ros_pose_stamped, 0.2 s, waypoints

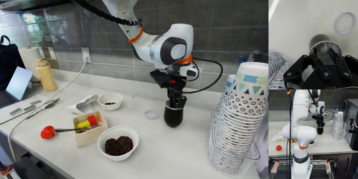R 581 -193 90, 0 0 -100, 75 66 0, 39. Camera 59 -323 425, 76 50 -41, 53 -85 -4
pose: {position: {x: 0.5812, y: -0.1934, z: 0.0902}, orientation: {x: 0.411, y: 0.912, z: 0.001, w: 0.002}}
gripper: {position: 0.0388}

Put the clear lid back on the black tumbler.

pose: {position: {x: 0.5812, y: -0.1928, z: 0.0926}, orientation: {x: 0.413, y: 0.911, z: -0.001, w: 0.001}}
gripper: {position: 0.0392}
